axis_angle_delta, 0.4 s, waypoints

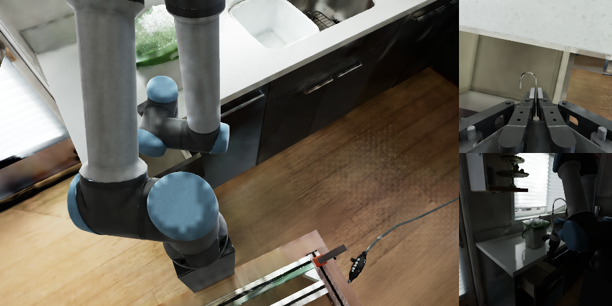R 374 -24 22, 15 10 -98, 32 -94 -5, 2. Camera -204 0 849, 47 -20 -86, -41 -91 -1

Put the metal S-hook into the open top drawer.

position: 1.2 6.1 -9.6; rotation: -0.08 -0.47 -0.88 13.1; gripper: 0.0
